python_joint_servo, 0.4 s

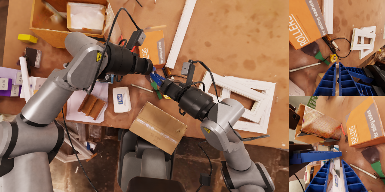R joints -23 -21 24 -110 137 -57 136, 431 41 207, 50 68 -54, 5 -65 -76, 25. L joints -57 44 -41 -74 -85 -69 -111, 455 48 203, 4 -65 -76, -11 -76 65, 5. Camera 356 73 728, -3 0 -100, 8 -100 0
right.servo_j([-0.402, -0.375, 0.412, -1.923, 2.386, -0.990, 2.373])
right.gripper.move(0.025)
left.servo_j([-0.990, 0.775, -0.720, -1.299, -1.475, -1.204, -1.933])
left.gripper.move(0.005)

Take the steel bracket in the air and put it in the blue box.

right.servo_j([-0.387, -0.510, 0.324, -2.058, 2.260, -1.162, 2.339])
right.gripper.move(0.011)
left.servo_j([-0.990, 0.845, -0.745, -1.381, -1.547, -1.204, -2.019])
left.gripper.move(0.000)
